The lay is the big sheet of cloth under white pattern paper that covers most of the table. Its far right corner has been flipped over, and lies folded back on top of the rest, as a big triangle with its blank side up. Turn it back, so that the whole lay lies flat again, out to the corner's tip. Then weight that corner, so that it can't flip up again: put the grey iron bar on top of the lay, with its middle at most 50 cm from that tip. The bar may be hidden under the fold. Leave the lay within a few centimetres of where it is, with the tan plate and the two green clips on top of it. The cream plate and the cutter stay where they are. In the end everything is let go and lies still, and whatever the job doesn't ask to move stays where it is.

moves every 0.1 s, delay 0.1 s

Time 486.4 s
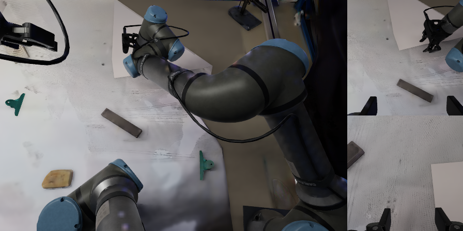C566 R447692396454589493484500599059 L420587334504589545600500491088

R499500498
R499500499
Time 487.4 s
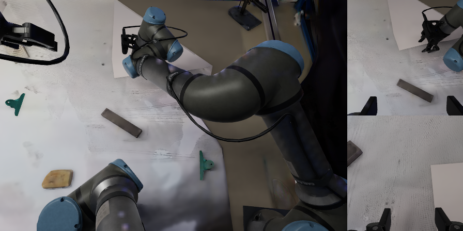C566 R446695397454588493483499599059 L420587334504589545600500491088

R510549533499501501500
R510548532
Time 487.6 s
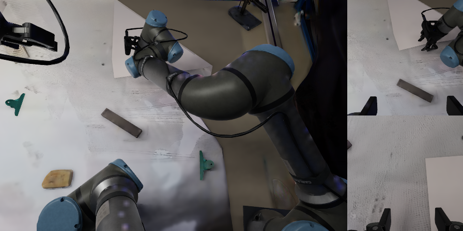C566 R447703403454588493484499599059 L420587334504589545600500491088

R510538525
R508529519
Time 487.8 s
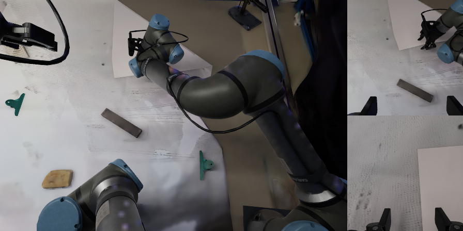C566 R448710408453588492484500599059 L420587334504589545600500491088

R506515510
R505508505
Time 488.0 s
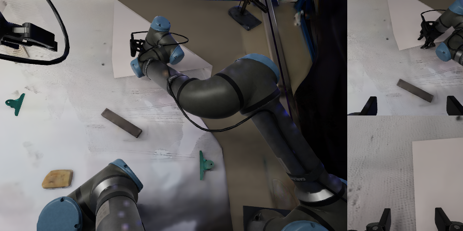C566 R449715411453588492484500599059 L420587334504589545600500491088

R505503502
R504502502
